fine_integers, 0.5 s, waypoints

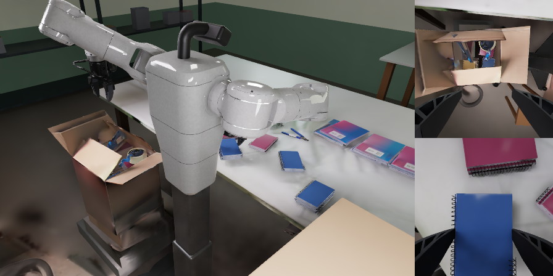R 300 130 51, 15 22 -97, 83 -55 0, 81. L -21 587 230, -2 0 -100, 10 -99 0, 90. Camera -534 -645 779, 58 63 -52, 74 -68 0
30039,12990,5102,-26411,-14217,-3531,8063,-2090,58702,23017,-31362,-1573,261,8980

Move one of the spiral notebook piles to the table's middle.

29985,12969,3212,-26406,-14238,-3510,3976,-2106,58715,23011,-31372,-1578,268,8980
